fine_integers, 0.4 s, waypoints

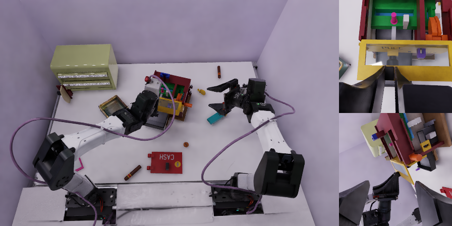R 354 -213 223, 66 57 -49, -48 -18 -86, 75. L 354 36 179, 83 -26 -49, -30 -95 0, 14. Camera -156 -6 958, 51 -3 -86, -4 -100 1
35441,-21280,22331,-18287,10427,-4109,7462,35359,3579,17933,25623,-3951,14965,1392

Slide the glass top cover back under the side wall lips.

35464,-21292,22330,-18286,10423,-4128,7458,35502,3330,17355,25669,-4115,14860,0
